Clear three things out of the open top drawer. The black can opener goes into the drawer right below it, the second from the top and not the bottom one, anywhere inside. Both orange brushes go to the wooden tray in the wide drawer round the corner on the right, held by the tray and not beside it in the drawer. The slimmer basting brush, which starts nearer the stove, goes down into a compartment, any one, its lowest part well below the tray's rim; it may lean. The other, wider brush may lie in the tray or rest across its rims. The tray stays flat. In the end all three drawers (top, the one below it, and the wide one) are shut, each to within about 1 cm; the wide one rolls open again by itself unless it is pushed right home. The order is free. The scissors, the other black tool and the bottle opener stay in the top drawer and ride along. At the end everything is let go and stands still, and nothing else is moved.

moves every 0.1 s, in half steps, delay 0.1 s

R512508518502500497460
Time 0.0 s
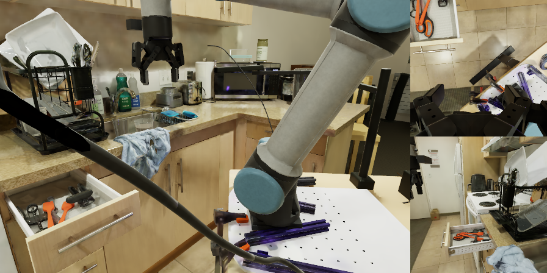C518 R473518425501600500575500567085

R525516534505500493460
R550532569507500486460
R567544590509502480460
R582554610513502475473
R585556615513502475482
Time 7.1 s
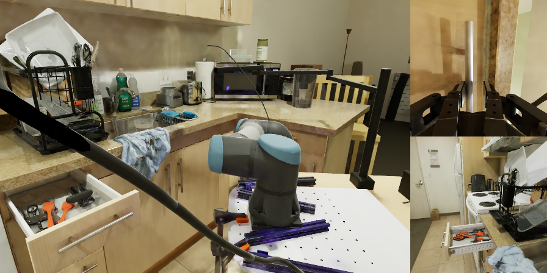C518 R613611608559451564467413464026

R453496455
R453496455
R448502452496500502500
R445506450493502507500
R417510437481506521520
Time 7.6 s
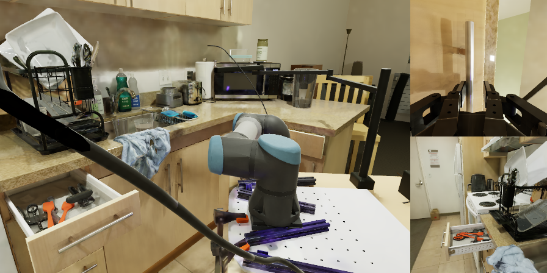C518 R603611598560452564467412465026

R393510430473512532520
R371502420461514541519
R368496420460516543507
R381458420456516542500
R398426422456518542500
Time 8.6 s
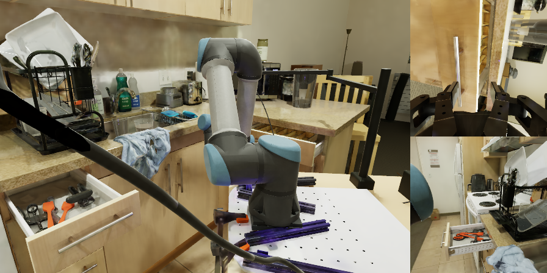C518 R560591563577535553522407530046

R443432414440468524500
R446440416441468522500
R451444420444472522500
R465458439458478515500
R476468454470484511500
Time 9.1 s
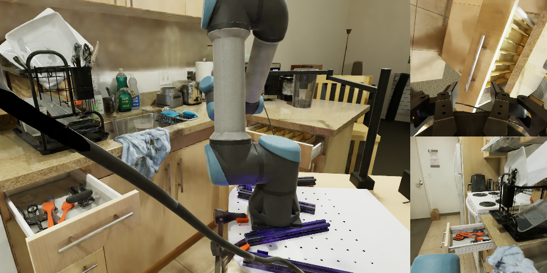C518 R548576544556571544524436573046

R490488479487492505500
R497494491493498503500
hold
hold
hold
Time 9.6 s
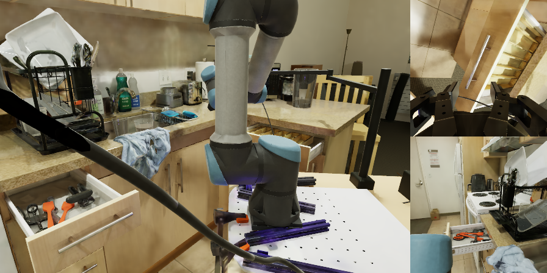C518 R546573540551577539523444580046

hold
R482504487497492498500
R465506473494484498500
R430510447490470498500
R408512429485462497500
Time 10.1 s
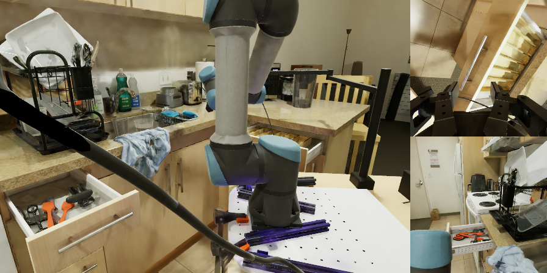C518 R542574537549577541517446582046

R385516413482454495500
R381516408481452496500
R378518406481450496500
R381518405481450496500
R378518406480450494500
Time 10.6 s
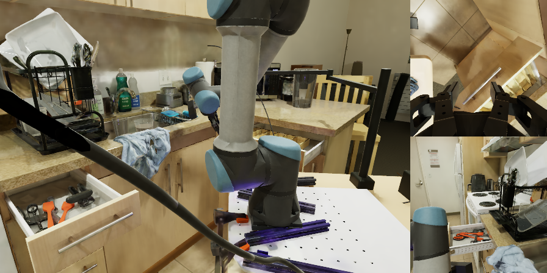C518 R517577518536582545485458589046

R379516404479450495500
R379516404479450495500
R381516405481448496500
R378516406482448495500
R378516406482450495500
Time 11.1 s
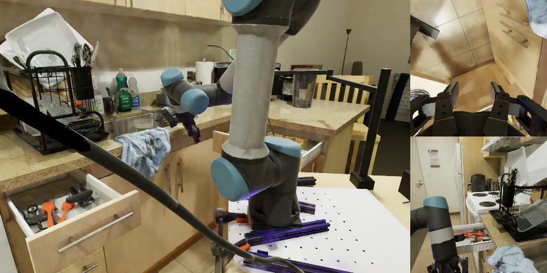C518 R490581496521588543448473581046

R377516407481450496500
R377518407481450496500
R375518411479450495500
R373520412480450494500
R373520417480450494475
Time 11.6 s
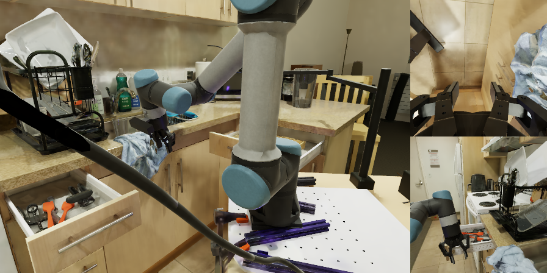C518 R462584476509593535420486558046

R370520417480448494475
R369520422479450495476
R368522423479450495491
R367522425481450496500
R366522426482448495500
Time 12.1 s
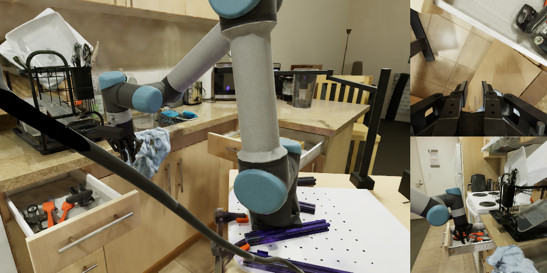C518 R432588458501598522403495524021

R367522429480448494500
R365524431480450494500
R368528430480450494500
R369534429480448494500
R395554441483458496500
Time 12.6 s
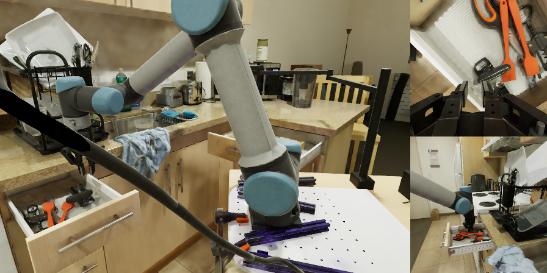C518 R402592443499600507401500484021

R419572451488472496500
R453592465494488498500
R468600473498494499500
R485588483
R492572487
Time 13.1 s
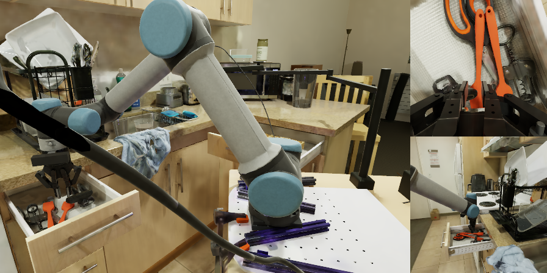C518 R387609435499600500405499468021

R500542490
R502524494
R503508495
R503508495
R503508495
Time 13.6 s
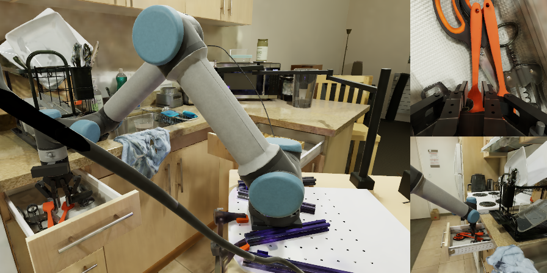C518 R386615434499600500405499468021

R502506497
hold
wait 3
R500508500
R498516499498502499500
R498522499
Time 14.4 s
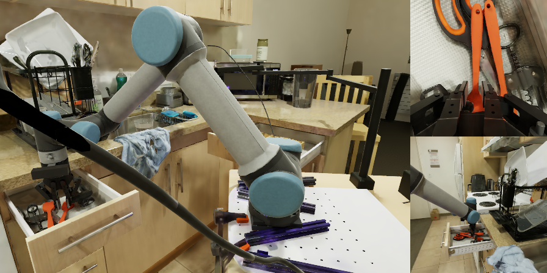C518 R386617433500600500405500467021

R500520500498504499500
R499516502
R499514502
R499512502
R499510502
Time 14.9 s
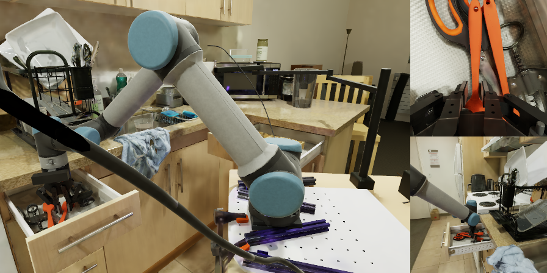C518 R386621433501600499405500469021

R499510502
R499510502
R499508502
R502510501
R502508501
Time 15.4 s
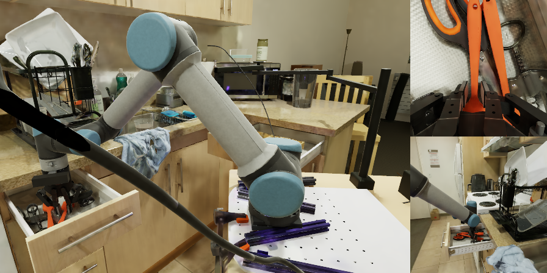C518 R386623433500600500405500469021

R500500500
hold
hold
hold
hold
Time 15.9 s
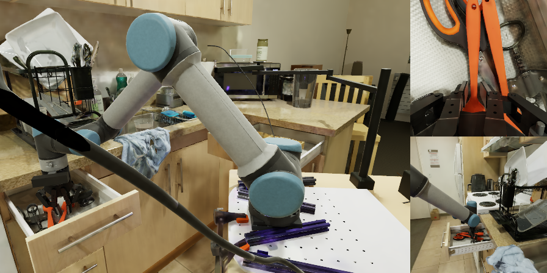C518 R386623433500600499405500469021

R499500502501500503479
R499500502501500503479
R499498502500500500480
R503498499499500497482
R504498501500500500485
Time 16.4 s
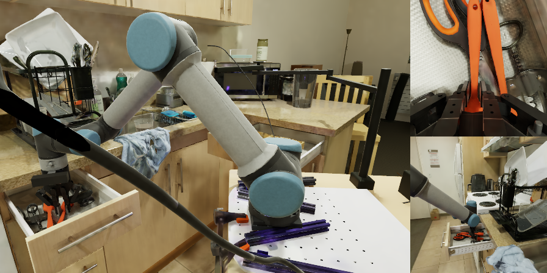C518 R385622433499600500405499469015

R503498502500500500485
R502498501500500500485
hold
hold
hold
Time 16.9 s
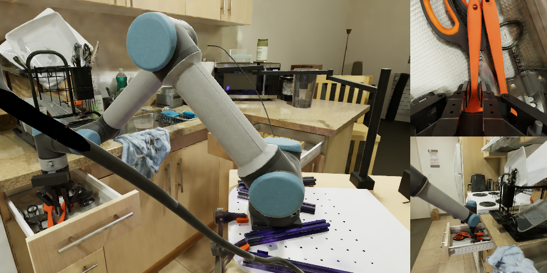C518 R386622433500600499405500469015

R499490502
R496482502
R484476499
R471474497
R466468493
R470464494
R482442495
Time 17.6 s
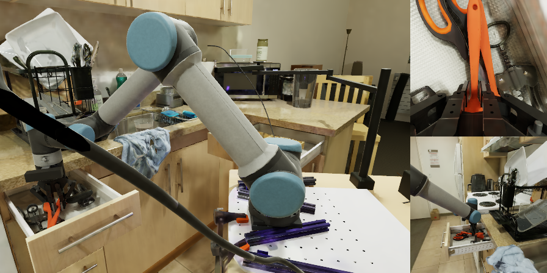C518 R382618432500600499405500469015

R488420496
R511414484
R532422471
R546442466
R543456469
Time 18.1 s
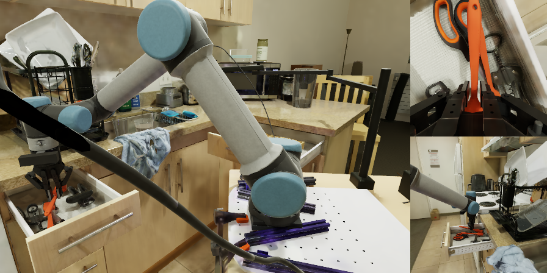C518 R385604429500600499405500469015

R524478480
R508486488
R497492498
R497492498
R497492498
R497492498
R497494501
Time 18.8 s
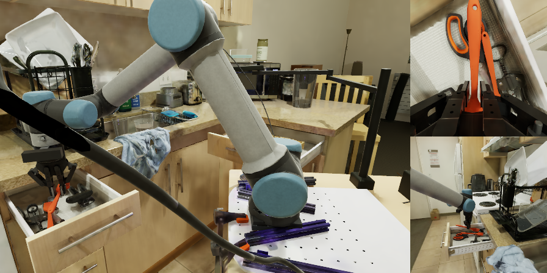C518 R389600426500600499405500469015

R497496501
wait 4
R516488511
R533480526
R569466548
R592458564
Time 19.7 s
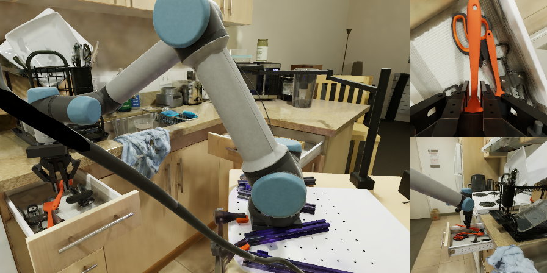C518 R393597428500600500405499469015

R618460575500510500490
R627468576500520500490
R636482575500526500490
R637488573500528500490
R638492571500528500490
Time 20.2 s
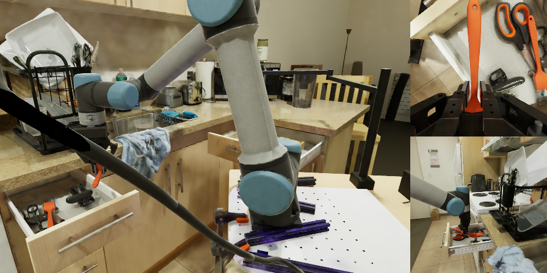C518 R419590444499600500402499480015

R637494573498528499490
R636494577498528499490
R634496581500528500490
R633498582500530500490
R630500586500528500490
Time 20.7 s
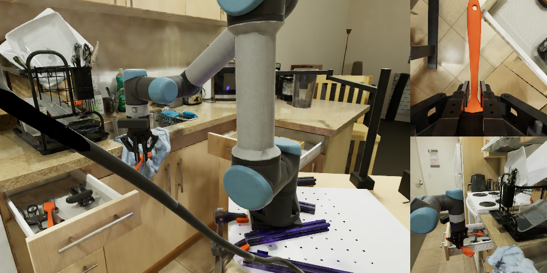C518 R450587461499600500400499502015

R627502591498528499490
R624502591498528499490
R623504593498528499490
R623506593498528499490
R625506594498528499490
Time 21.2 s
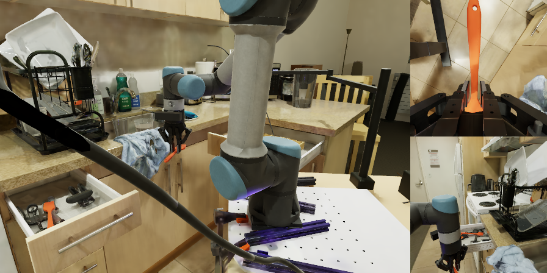C518 R478587482499600500403499524015

R623506593498528499490
R623506593500528500490
R623506593500528500490
R623506593498528499490
R622506594498528499490
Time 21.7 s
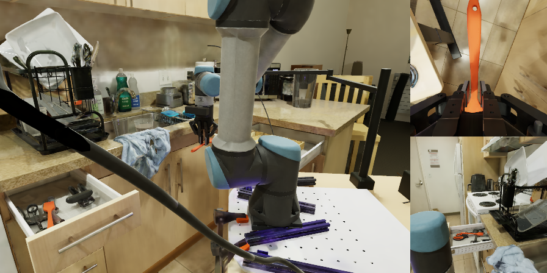C518 R506587504499600501411499545015

R622508594498528499490
R622510594497530501490
R622510594497528501490
R621510596499528502490
R621512596500516500490
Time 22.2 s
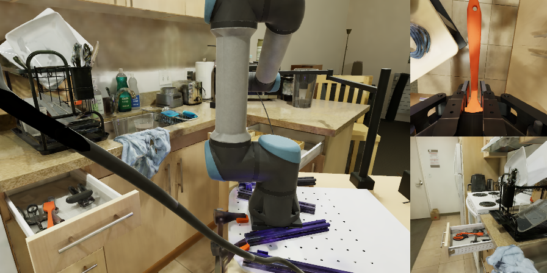C518 R533588526500600501423499563015

R618512597499508502490
R618514597
R620514598
R621518596
R618518597
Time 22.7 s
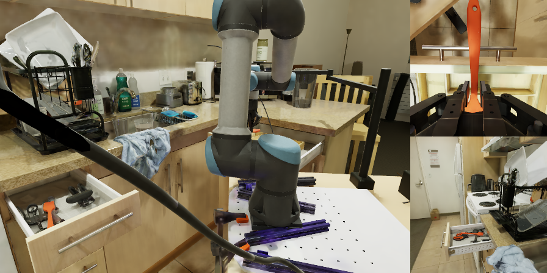C518 R560589549500600501426499567015

R613518590
R608518587
R584516565
R560516547
R528512519
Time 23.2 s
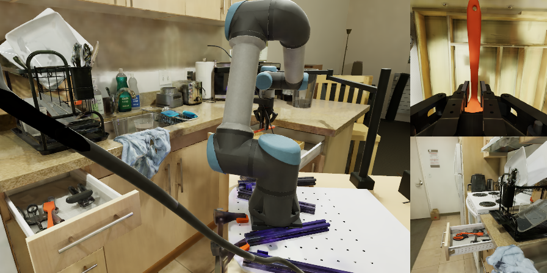C518 R583591568500600501426499567015

R513512506
R502510497
R502508497
R502508497
R502510497
R503506499
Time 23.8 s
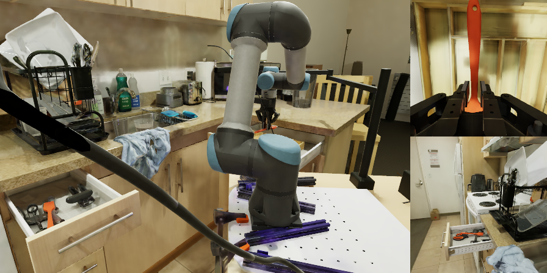C518 R585592570500600501426499567015

R501504498
hold
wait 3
R516510494497500501490
R531520490495500504490
R558538479490500508490
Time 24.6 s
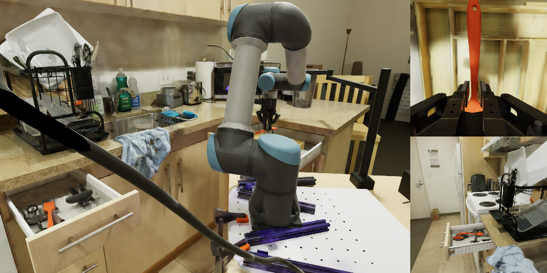C518 R587593569499600500426499568015

R574548474488500511490
R586558467485500511490
R588558468485500511490
R568556476489500509490
R549552483493500507490
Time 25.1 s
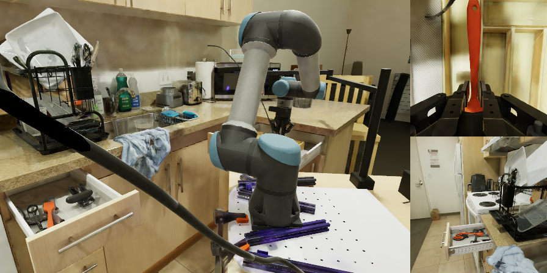C518 R603605563491599489426500568015

R523550492
R515550496
R504546501
R503542499
R500524500
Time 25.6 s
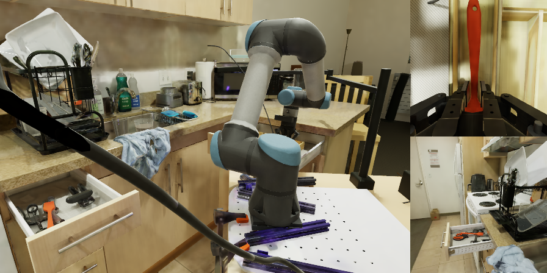C518 R608616561488599487426500568015

R498512499
hold
hold
R498500499500500500514
R498500499500500500507
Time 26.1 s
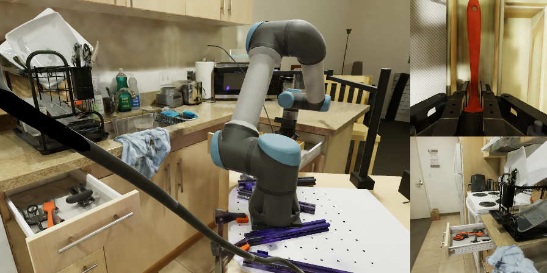C518 R608618561488599487426500568015

R498500499500500500507
hold
hold
hold
hold
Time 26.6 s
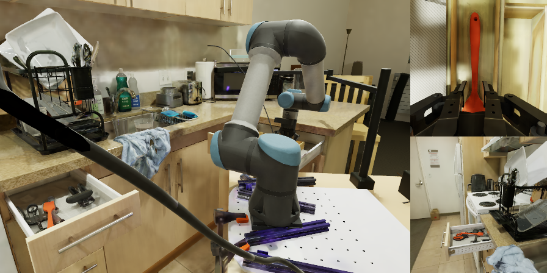C518 R608618561488598487426500568022

R498476499
R496452495
R478420475501496498500
R461402458505494496500
R435394436507492493500
R423398425509490494500
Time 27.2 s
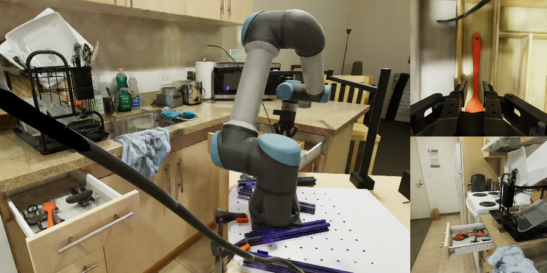C518 R604605555490599488425500566022

R404424414507488493500
R393448411509488494500
R381472408507490493500
R380480410509490494500
R377484410509490494500
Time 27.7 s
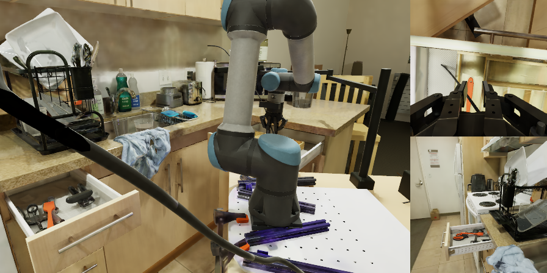C518 R581592535495600494420500560022

R378486413509490494500
R374486415507488493500
R373488419506486495500
R368490423505480496500
R367492425503476499500
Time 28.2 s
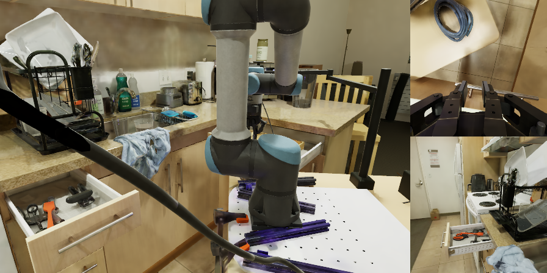C518 R552589516500600499415500552022

R365492428500474500500
R364492430500474500500
R361492433500474500500
R361492433500474500500
R363494431500474500500
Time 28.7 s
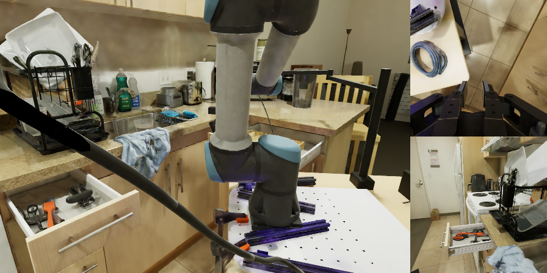C518 R521588500500600500406500534022

R361494430500474500500
R361494433500474500500
R360492435500476500500
R361494433500476500500
R361494433500474500500
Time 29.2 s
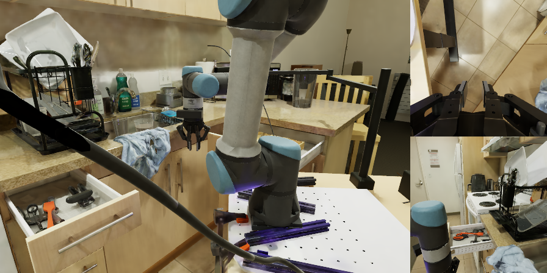C518 R490587484500600499401500515022

R363498431500474500500
R361498430502474501500
R362502429502474501500
R361502430500474500500
R362506429500474500500
